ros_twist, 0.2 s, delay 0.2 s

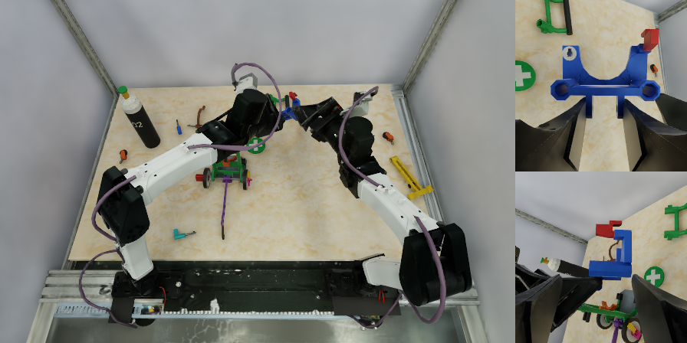R 397 -144 280, 91 41 -5, 20 -54 -82, 75. L 409 -65 243, 81 -39 -44, -11 -84 54, 38. Camera -158 -46 946, 49 4 -87, 1 -100 -4

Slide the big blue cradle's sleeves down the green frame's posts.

right_twist: {linear: {x: -0.002, y: 0.000, z: -0.003}, angular: {x: 0.00, y: -0.01, z: -0.02}}
right_gripper: {position: 0.076}
left_twist: {linear: {x: 0.000, y: 0.000, z: 0.000}, angular: {x: 0.00, y: 0.00, z: 0.00}}
left_gripper: {position: 0.025}
